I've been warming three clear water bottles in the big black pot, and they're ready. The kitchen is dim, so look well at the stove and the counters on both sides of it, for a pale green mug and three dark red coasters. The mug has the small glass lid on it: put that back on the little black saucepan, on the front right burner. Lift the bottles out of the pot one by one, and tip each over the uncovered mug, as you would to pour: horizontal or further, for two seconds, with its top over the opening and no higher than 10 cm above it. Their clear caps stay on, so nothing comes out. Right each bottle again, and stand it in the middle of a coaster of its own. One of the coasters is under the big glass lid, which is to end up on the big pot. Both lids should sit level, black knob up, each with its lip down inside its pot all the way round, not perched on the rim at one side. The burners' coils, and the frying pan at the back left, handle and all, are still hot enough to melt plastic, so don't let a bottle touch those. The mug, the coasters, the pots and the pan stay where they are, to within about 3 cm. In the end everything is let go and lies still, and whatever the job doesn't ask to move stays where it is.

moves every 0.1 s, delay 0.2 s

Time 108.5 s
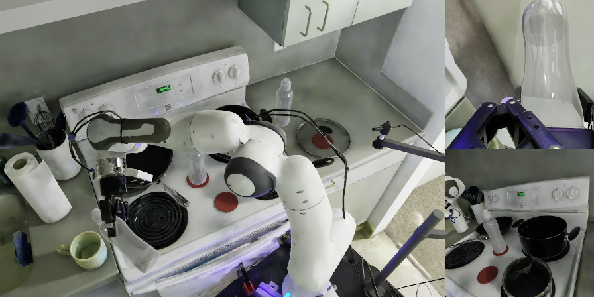C550 R429739370513550414488415449065e526672387

R545492522522499523490
R543491523523498523490
R542490524523498522490
R541490525523497522490
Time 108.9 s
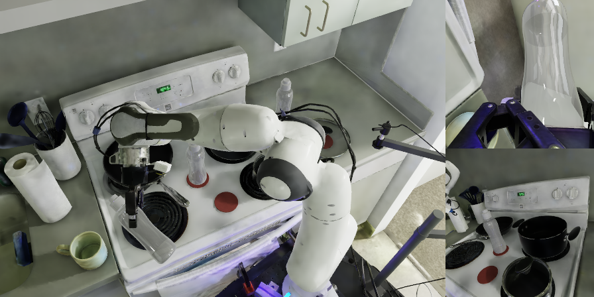C550 R442735376501565424507425435065e544658376

R540489525524497522490
R540489526524497523490
R539489526524497523490
R540489527523498523490
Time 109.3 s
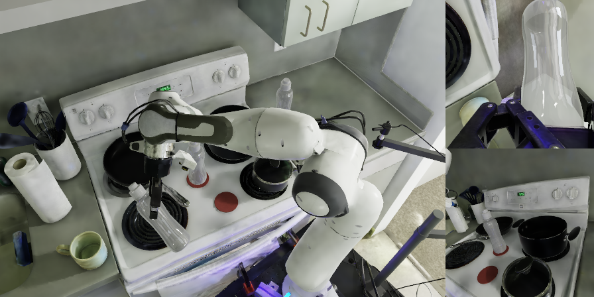C550 R454731383486577437523441423065e561652362

R539488527522498522490
R539489527519499520490
R538490526517500519490
R536493528514501516490
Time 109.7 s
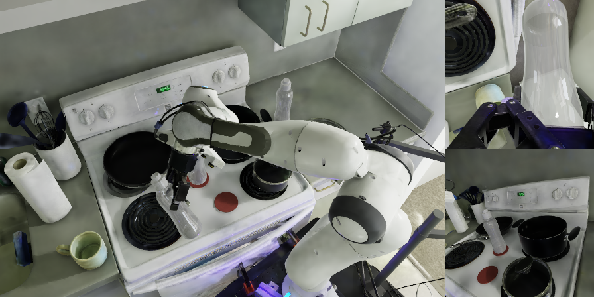C550 R467728390470582451535462414065e578652348

R534495530512502514490
R530499534510502512490
R527503538509502510490
R523506542509502509490
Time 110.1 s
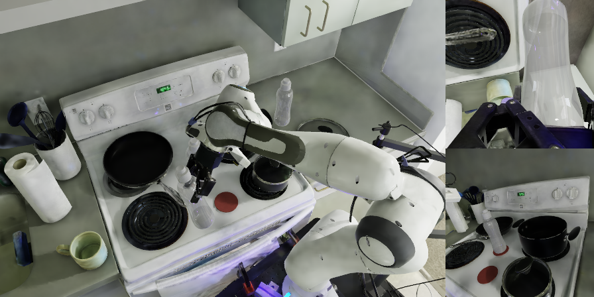C550 R480727396457581460539476411065e590655338

R521509545509501509490
R520511547509501509490
R520512548509502509490
R520513548508502508490
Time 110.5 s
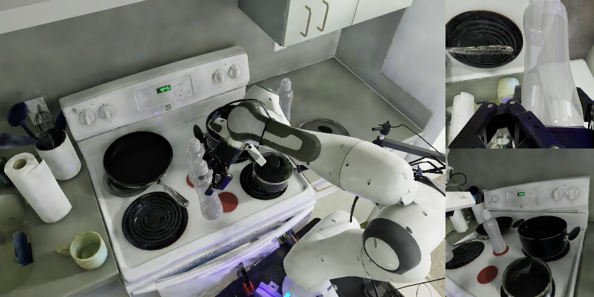C550 R489730405448577464539484410065e594657335

R520513548508502508490
R519515548507502507490
R518518549507502507490
R514523544506502506490
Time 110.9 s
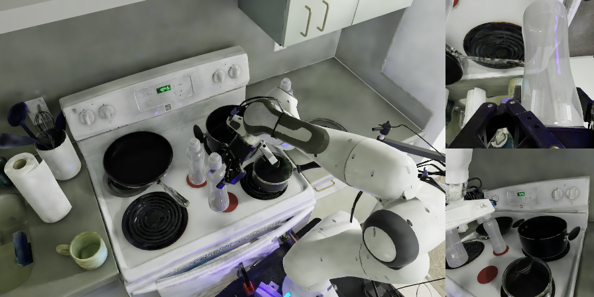C550 R498736417439573468539492408065e595657337

R509525539506501504490
R505523533505501502490
R500521527505501501490
R497517522504501500490
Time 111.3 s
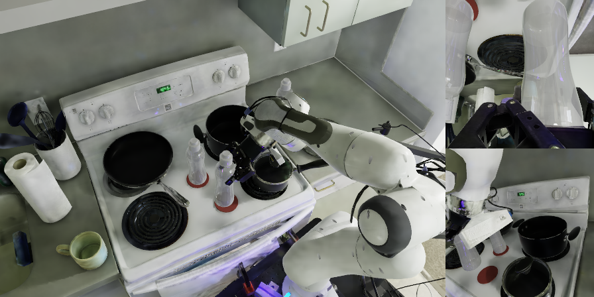C550 R503744424434569470538496407065e594656341

R496514519504500499490
R495511518504500499490
R495509518505500499490
R494505518505501499490
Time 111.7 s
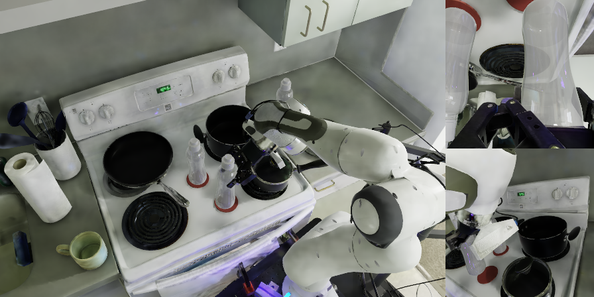C550 R504749425434569470538496407065e592654344

R494505517504501499490
R494505517504501499490
R494506517504500499490
R494505517504500499490
